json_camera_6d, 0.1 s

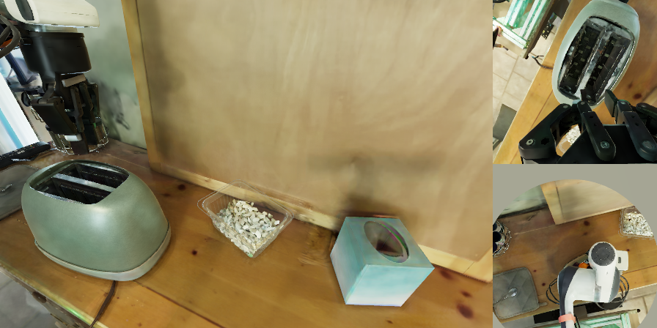R -276 -37 390, -5 87 49, -14 -49 86, 31. Camera 466, 5 -82 -56
{"arm": {"position": [-0.276, -0.037, 0.390], "rotation": [-0.988, 0.023, -0.150, -0.142, -0.488, 0.861], "gripper": 0.031}}

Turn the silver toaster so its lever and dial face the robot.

{"arm": {"position": [-0.293, -0.037, 0.390], "rotation": [-0.997, -0.077, 0.012, 0.051, -0.523, 0.851], "gripper": 0.031}}
